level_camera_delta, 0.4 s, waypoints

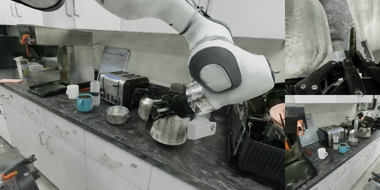R 63 251 454, -58 65 48, -76 -23 -61, 15. Camera 396, 3 34 94, 100 -9 0

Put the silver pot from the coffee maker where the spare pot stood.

R514528510506500502486
